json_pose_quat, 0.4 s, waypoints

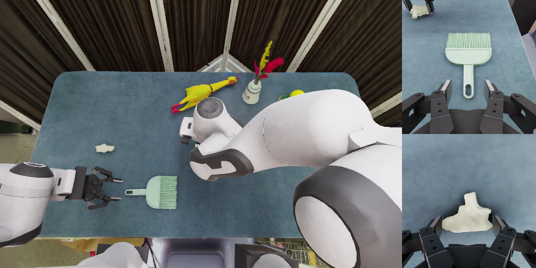R 427 -4 17, 0 0 -100, 99 -14 0, 68. L 235 290 71, 6 -72 -70, -100 -8 0, 46. Camera 154 4 835, 38 2 -93, 7 -100 1
{"right": {"position": [0.427, -0.004, 0.017], "rotation": [0.001, -0.754, -0.657, -0.002], "gripper": 0.068}, "left": {"position": [0.235, 0.290, 0.071], "rotation": [0.263, 0.678, -0.623, 0.288], "gripper": 0.046}}

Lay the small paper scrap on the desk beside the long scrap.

{"right": {"position": [0.428, -0.009, 0.042], "rotation": [0.001, -0.755, -0.656, -0.001], "gripper": 0.085}, "left": {"rotation": [0.261, 0.679, -0.622, 0.290]}}
